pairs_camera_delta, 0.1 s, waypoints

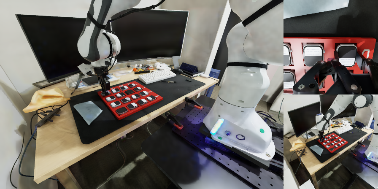R -223 -15 678, -1 85 52, -60 -42 68, 41. Camera 368, 1 -86 -52

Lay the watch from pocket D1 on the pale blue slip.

position x=-3 y=-9 z=-13 rotation rx=-0.4 ry=-0.5 rz=-0.6 grip=-13
